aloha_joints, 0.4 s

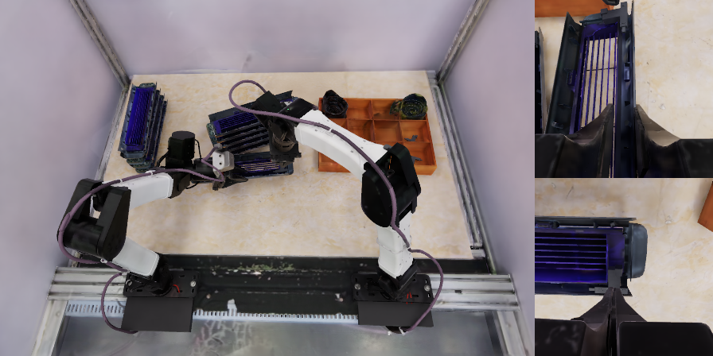R joints 45 111 100 -60 12 37, 311 -21 137, 34 8 -94, 10 -99 -5, 0. L joints -15 86 35 14 60 43, 285 87 104, 15 -94 -30, -98 -11 -16, 18. Camera -184 -40 956, 48 6 -88, 3 -100 -6
[-0.264, 1.506, 0.612, 0.247, 1.047, 0.756, 0.21, 0.779, 1.939, 1.738, -1.047, 0.201, 0.644, 0.00]

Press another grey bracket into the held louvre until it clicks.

[-0.264, 1.506, 0.612, 0.247, 1.048, 0.756, 0.00, 0.769, 1.947, 1.743, -1.056, 0.166, 0.635, 0.00]
